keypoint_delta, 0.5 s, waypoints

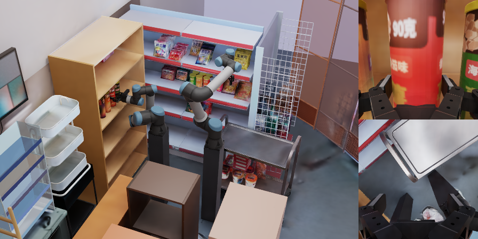R 412 1969 3263, 0 100 1, 47 1 -88, 85. L -610 2215 3425, -94 0 35, 35 0 94, 64. Camera 2003, 0 59 81, 100 0 0

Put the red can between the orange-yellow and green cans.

R500500500 L499502502507499516494499483
